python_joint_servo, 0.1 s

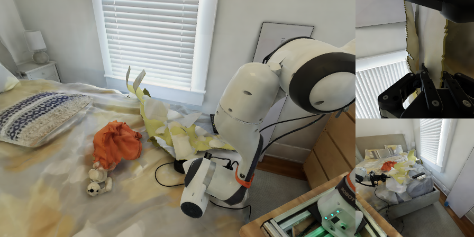R joints 58 52 -1 -116 -78 104 85, 439 248 75, 72 -64 -28, -11 30 -95, 18. Camera -68 646 712, 75 -35 -56, -40 -91 4
arm.servo_j([1.012, 0.916, -0.011, -2.025, -1.358, 1.818, 1.491])
arm.gripper.move(0.018)

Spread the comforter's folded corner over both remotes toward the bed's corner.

arm.servo_j([1.015, 0.921, -0.019, -2.015, -1.347, 1.817, 1.482])
arm.gripper.move(0.000)
